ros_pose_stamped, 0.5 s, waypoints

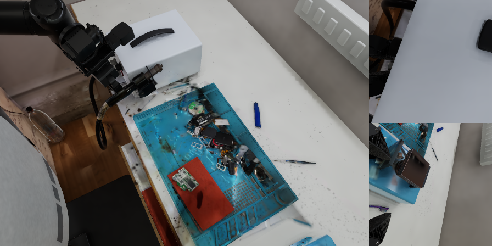R 372 -434 190, 73 35 -59, 40 -91 -4, 92. L 264 354 16, 19 7 -98, 30 -95 -1, 17. Camera 219 -189 710, 23 43 -87, 89 -46 0
right_pose: {position: {x: 0.3719, y: -0.4337, z: 0.1900}, orientation: {x: -0.874, y: -0.175, z: -0.440, w: 0.111}}
right_gripper: {position: 0.0924}
left_pose: {position: {x: 0.2642, y: 0.3543, z: 0.0165}, orientation: {x: -0.983, y: -0.153, z: -0.097, w: 0.018}}
left_gripper: {position: 0.0168}

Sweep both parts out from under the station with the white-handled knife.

left_pose: {position: {x: 0.2602, y: 0.3539, z: 0.0142}, orientation: {x: -0.918, y: -0.389, z: -0.072, w: 0.029}}
left_gripper: {position: 0.0000}
